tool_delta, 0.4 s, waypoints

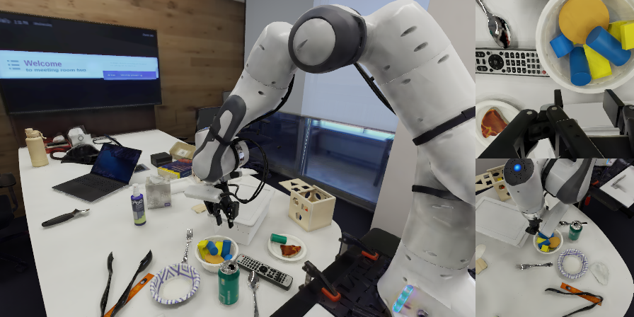R -32 515 736, 18 98 -4, -83 17 54, 47. Camera 662, 1 34 94, 100 -2 0

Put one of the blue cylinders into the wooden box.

R501511578503500503500
